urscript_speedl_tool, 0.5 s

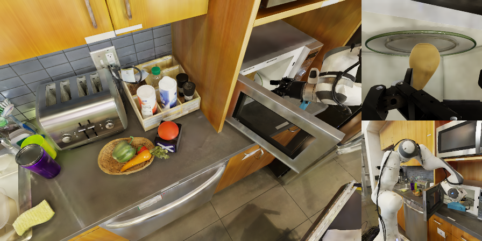R 395 637 663, -67 44 59, -67 -2 -74, 86. Camera 769, 0 81 59, 100 0 0

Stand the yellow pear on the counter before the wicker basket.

speedl(in_tool([0.008, 0.002, 0.024, 0.05, -0.07, -0.02]), a=5)
rq_move(0)
